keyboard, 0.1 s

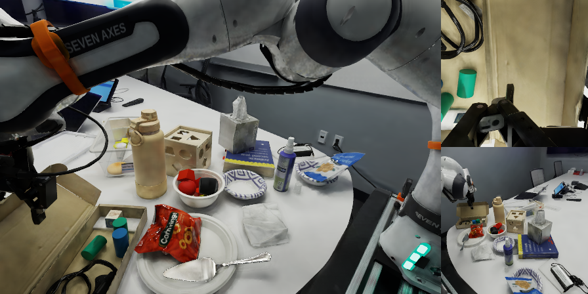R -354 322 320, -8 100 -2, -100 -8 3, 62. Camera 446, 3 43 90, 100 -6 0

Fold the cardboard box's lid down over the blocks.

> f3
